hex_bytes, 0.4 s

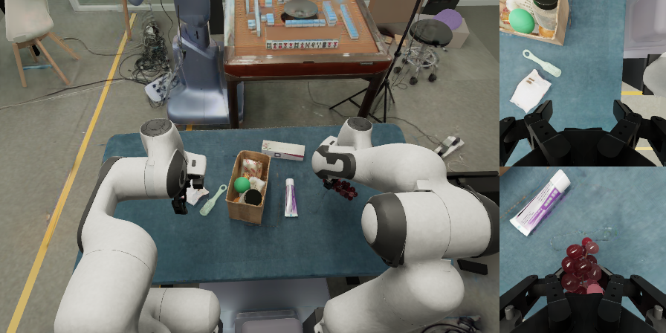R 309 984 602, -1 100 1, 70 0 72, 35. L -205 832 451, 2 100 -1, 1 -1 -100, 85. Camera 1134, -1 82 57, 100 1 0

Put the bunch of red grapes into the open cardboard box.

BAC5E84ED80D813C1BFF6800800800800800800003
